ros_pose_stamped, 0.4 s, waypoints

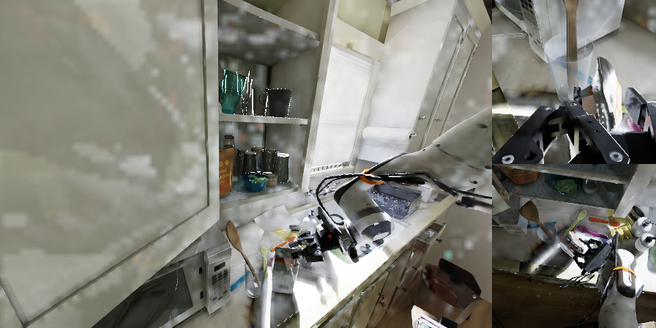R 485 3 171, 68 57 -47, 62 -78 -4, 50. Camera 299 496 648, 65 -71 -27, -73 -69 5
pose: {position: {x: 0.4848, y: 0.0029, z: 0.1712}, orientation: {x: -0.813, y: -0.274, z: -0.479, w: 0.186}}
gripper: {position: 0.0499}

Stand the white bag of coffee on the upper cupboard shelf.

pose: {position: {x: 0.4897, y: 0.0025, z: 0.1690}, orientation: {x: -0.812, y: -0.275, z: -0.486, w: 0.172}}
gripper: {position: 0.0504}
